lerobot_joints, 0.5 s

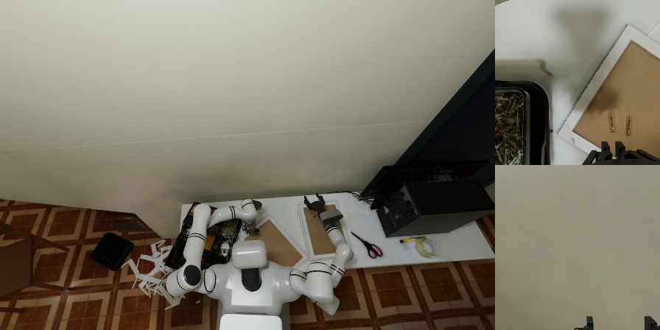R joints -10 122 -57 -102 -101 -58 119, 433 -313 299, 93 28 -26, 28 -96 -4, 62. L joints -80 -107 143 63 102 76 -232, 296 6 119, -5 -2 -100, -31 -95 4, 12. Camera -128 -8 1490, 54 2 -84, 0 -100 -3
{"right_j1.pos": -10.1, "right_j2.pos": 122.1, "right_j3.pos": -57.1, "right_j4.pos": -102.0, "right_j5.pos": -100.7, "right_j6.pos": -57.8, "right_j7.pos": 119.4, "right_grip.pos": 100, "left_j1.pos": -80.1, "left_j2.pos": -107.1, "left_j3.pos": 143.1, "left_j4.pos": 63.3, "left_j5.pos": 101.6, "left_j6.pos": 75.9, "left_j7.pos": -231.6, "left_grip.pos": 20}

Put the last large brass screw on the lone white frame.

{"right_j1.pos": -10.1, "right_j2.pos": 122.1, "right_j3.pos": -57.1, "right_j4.pos": -102.0, "right_j5.pos": -100.7, "right_j6.pos": -57.8, "right_j7.pos": 119.4, "right_grip.pos": 100, "left_j1.pos": -81.4, "left_j2.pos": -91.3, "left_j3.pos": 135.9, "left_j4.pos": 59.2, "left_j5.pos": 90.6, "left_j6.pos": 89.6, "left_j7.pos": -221.8, "left_grip.pos": 19}
